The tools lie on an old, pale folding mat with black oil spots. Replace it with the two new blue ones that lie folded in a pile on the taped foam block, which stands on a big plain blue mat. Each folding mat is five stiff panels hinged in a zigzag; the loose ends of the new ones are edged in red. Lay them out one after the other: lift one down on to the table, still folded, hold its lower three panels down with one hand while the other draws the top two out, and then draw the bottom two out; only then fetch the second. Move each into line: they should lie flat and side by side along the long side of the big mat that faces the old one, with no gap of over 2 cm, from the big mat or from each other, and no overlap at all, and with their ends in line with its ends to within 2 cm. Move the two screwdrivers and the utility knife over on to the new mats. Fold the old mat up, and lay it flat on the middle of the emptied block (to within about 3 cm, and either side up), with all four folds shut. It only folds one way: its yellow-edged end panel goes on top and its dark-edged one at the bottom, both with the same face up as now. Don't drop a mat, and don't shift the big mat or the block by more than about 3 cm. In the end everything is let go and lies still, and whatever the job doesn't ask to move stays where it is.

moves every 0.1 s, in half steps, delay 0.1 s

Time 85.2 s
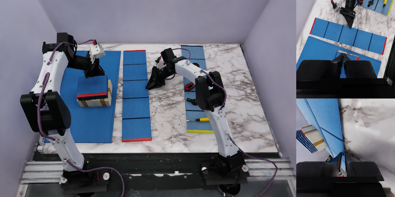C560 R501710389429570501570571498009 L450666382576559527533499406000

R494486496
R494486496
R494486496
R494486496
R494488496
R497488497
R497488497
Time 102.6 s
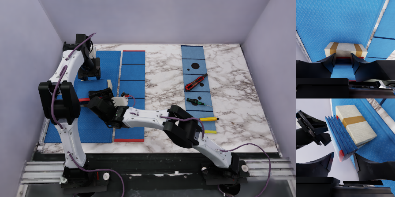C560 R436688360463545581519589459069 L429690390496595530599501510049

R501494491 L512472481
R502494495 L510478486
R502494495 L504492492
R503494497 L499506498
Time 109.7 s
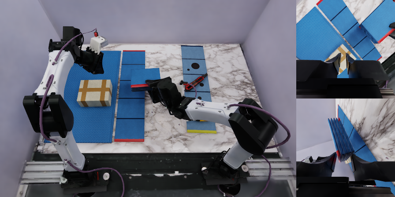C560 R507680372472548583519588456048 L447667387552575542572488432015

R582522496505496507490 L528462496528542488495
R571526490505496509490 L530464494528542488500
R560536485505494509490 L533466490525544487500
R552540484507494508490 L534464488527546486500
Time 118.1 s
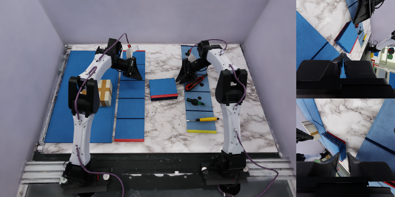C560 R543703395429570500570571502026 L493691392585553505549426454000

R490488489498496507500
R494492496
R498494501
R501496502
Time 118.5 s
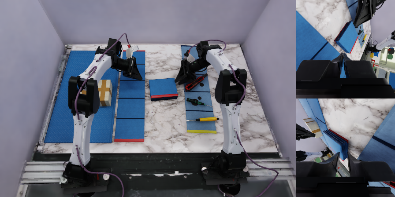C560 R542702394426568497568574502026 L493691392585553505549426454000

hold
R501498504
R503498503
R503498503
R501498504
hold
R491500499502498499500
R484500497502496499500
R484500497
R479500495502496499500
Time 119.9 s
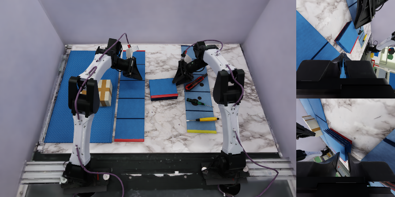C560 R538701392426567495567574504026 L493691392585553506549426454000

R482500496502496499500
R487500498
R489500498
R491500499
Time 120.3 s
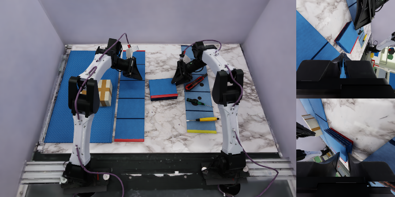C560 R537701392426567494567574505026 L493691392585553506549426454000

R493500498
R493500498
R493500498
R494500500
R494500500
hold
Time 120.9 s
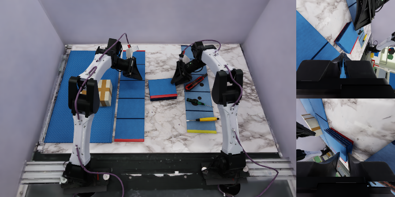C560 R536701391426567493567574506026 L493691392585553506549426454000

hold
hold
hold
hold
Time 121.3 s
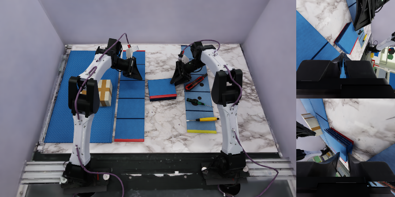C560 R535701391426567493567574506026 L493691392585553506549426454000

R503502503
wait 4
R503502501499500498474
R503502501499500498474
R502500499500500500484
R502498499498500501491
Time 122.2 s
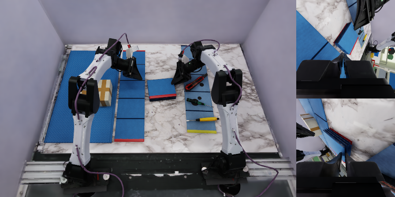C560 R535702392427568494568573507009 L493691392585553506549426454000

R502498499498500501491
R502498499498500501491
hold
R501502496
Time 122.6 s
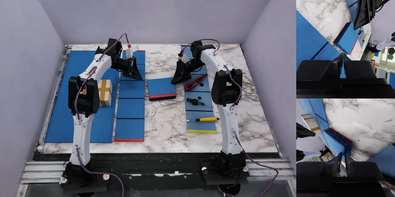C560 R535701392427568494568573508009 L493691392585553506549426454000

R501502496
R500502494
R501504496
R501506496
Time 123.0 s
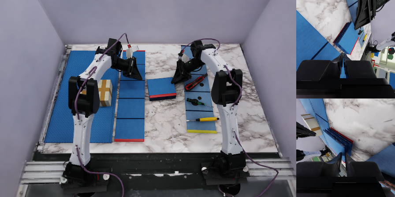C560 R535701392427568494568573507009 L493691392585553506549426454000

R501506496
R500504494
R501502496
R501502496
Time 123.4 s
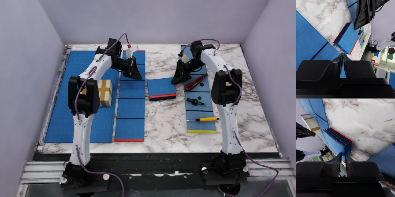C560 R535701392427568494568573507009 L493691392585553506549426454000

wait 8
R504488486499508503491
R509474478499516503491
R510446473502516499491
R512418487508514493491
R511394500514510493492
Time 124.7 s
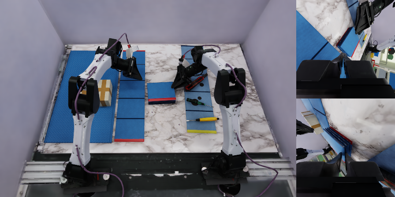C560 R535701385425565491566575499009 L493691392585553506549426454000

R509378501515510495492
R507374485513508495492
R507374472511508496492
R506380462511506496492
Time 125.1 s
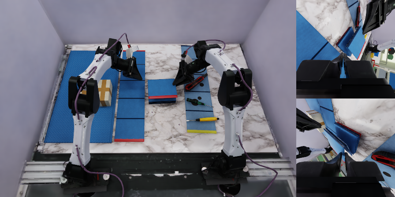C560 R536689382425566493566575500009 L493691392585553506549426454000

R504386452508506497492
R503414467507506495492
R503440484507506495492
R501462497507506495492
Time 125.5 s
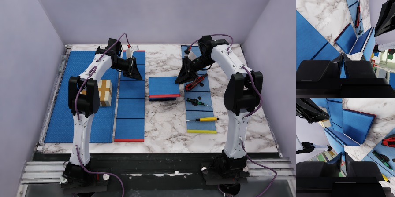C560 R536677376425566495566575501009 L493691392585553506549426454000

R501472502508506497492
R501472504508506497492
R502472506508506497492
R503468508510504499492
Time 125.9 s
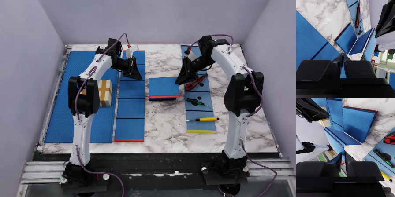C560 R536677375426567494567574499009 L493691392585553506549426454000

R501472508510504499492
R501480508508502499492
R499492509506500500492
R499502509
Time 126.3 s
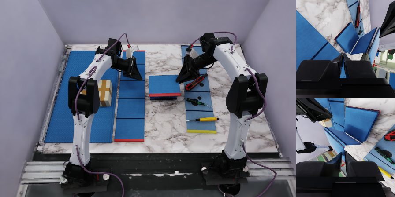C560 R537673375426568498568574500009 L493691392585553506549426454000

R499504509
R499504509
R499504509
R500504506
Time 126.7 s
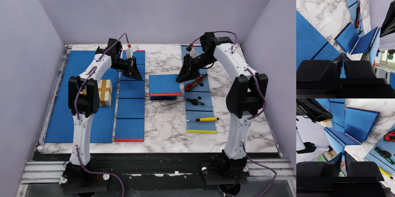C560 R537672376426568499568574501009 L493691392585553506549426454000

R499508503
R500510500
R500512500
R500510500
R500510500 L523516505
R500510500 L547532507
R500510500 L569546509
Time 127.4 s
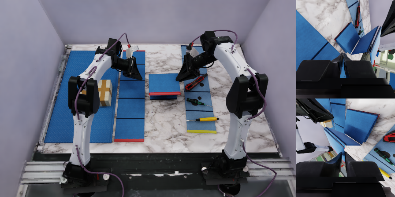C560 R537672376426568499568574502009 L493691392585553506549426454000

R499506498 L587564507
L580578503492502503500
L563596505491500503500
L541606509489496504500
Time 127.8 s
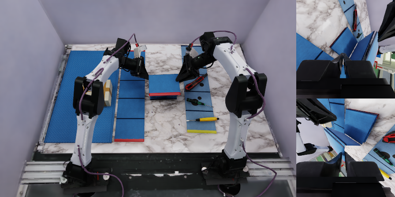C560 R537673377427568499568573502009 L504692393585552506547428449000

L528598513491494503500
R499492485 L520576510492496503500
R499486473 L516566503491498503500
R500474447 L513562495489498504500
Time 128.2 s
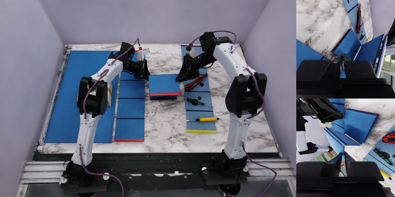C560 R537674376427568498568573501009 L507698395585552507548428450000

R498454422 L513558493489500504500
R498440429 L513556495491500503500
R497444420506502500492 L513556493491500503500
R498462418 L511550494491500503500
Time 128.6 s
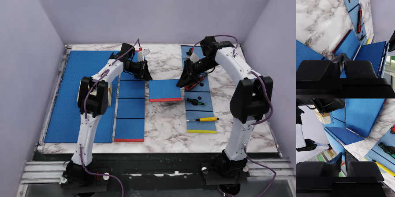C560 R537671368427568497568574502009 L507700395585552507548428451000

R498480424 L507536495492500503500
R500490422 L501520497
R499496426504504501492 L500520500
R502498434 L499520498
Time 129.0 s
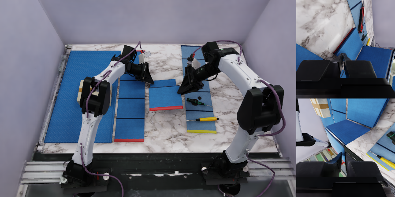C560 R537671356427568496568573501009 L509703394585552505548426453000

R502508434 L497518499
R501516438505504502492 L497516497
R502520440 L495516498
R503534442 L495514498
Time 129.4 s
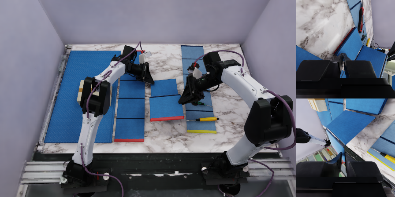C560 R537675345427569497569573502009 L509703394586551505547425453000

R503544448 L495514498
R502542457 L495514498
R501552461 L495514498
R501558468 L496514499
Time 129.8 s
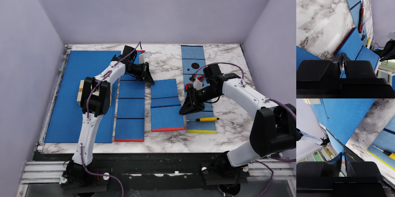C560 R538682337427569496569573501008 L509703394586551505547425453000

R499552473505502502492 L495514498
R500560481505502502492 L495514498
R499564485508502504492 L495514498
R499560490508502504492 L496514499
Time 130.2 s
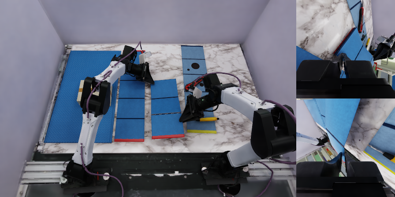C560 R539692332427569496569573499008 L509703394586551505547425453000

R499564492505502502492 L495514498
R498568494 L495514498
R498570494 L495514498
R498568494 L495514498
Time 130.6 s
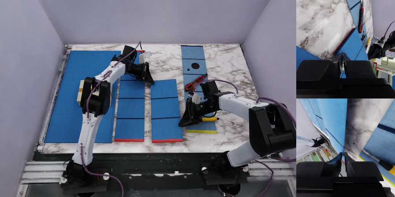C560 R539701330427568498568573501008 L509703394586551505547425453000

R499546496501502502514 L495514498
R498530494 L495514498
R502516493500500500513 L495514498
R504508494 L491514499498496505500
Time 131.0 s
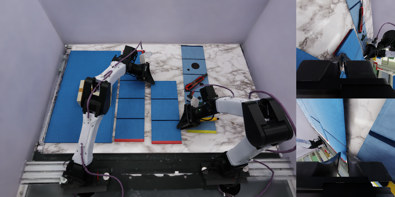C560 R539708330427568499568573502020 L510703394586551505547426452000

R514502493 L491512499
R525498493 L491514499497498503500
R529496492 L491512499497498503500
R530492489496502499505 L491512499
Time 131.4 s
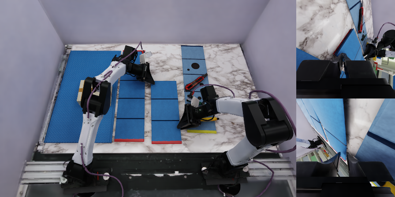C560 R541708330427568499568573503021 L510703394586551505547426452000

R523490488494500502505 L491512499
R521486488 L491514499497496503500
R522486490 L491512499
R521484493 L491512499497498503500
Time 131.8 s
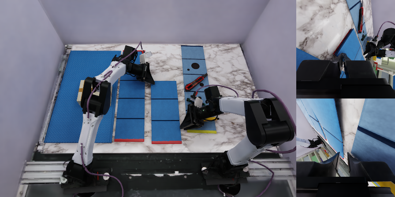C560 R545708330427568499568573502025 L510703394586551505547426452000

R519482493 L491514499497498503500
R513484493 L491512499497498503500
R508486493 L491512499497498503500
R504488494 L491512499497496503500
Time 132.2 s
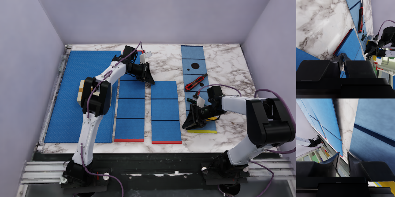C560 R546707330427568499568574502025 L510703394586551505547426452000

R502488495 L491512499497496503500
R502488495 L491512499497498503500
R503488497 L491514499497498503500
R503488497 L491512499497498503500
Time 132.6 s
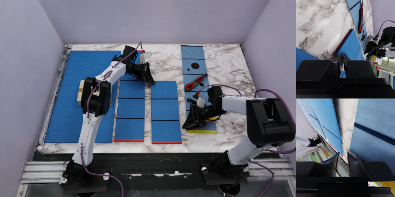C560 R547707329426568498568574502025 L510703394586551505547426452000

R502490499 L491512499497498503500
R500492500 L491512499497498503500
L491512499497498503500
L491512499497498503500
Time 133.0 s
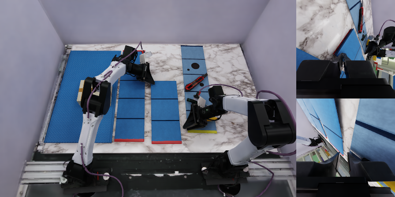C560 R547706329426567498567574501025 L510703394586551505547426452000

L491512499497496503500
L491512499497498503500
R501464508 L473480497497498503500
R500426513 L458448496497496503500
R499416534 L442424491499498504500
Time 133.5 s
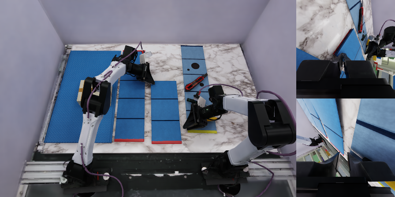C560 R547704330426567498567574501025 L510703394586551505547426452000

R500428547499502498500 L428400489504500505500
R501462532493502498500 L433396490506500504500
R503494537486504496500 L428382494515502501500
R503516550483504495500 L432362499527504497500
